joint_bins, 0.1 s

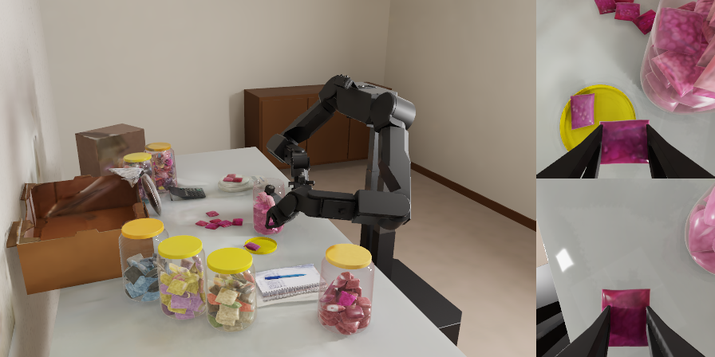R joints -38 25 81 -117 -43 -16 68, 265 34 63, 12 46 -88, 93 -35 -6, 32. L joints 25 -37 -27 88 47 -40 -57, 450 189 80, 34 -56 -76, -86 -51 0, 40. Camera 981 1630 809, -32 -88 -34, -94 34 0

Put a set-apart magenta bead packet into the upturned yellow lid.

129 125 131 133 130 128 127 57 134 133 124 117 124 123 129 74
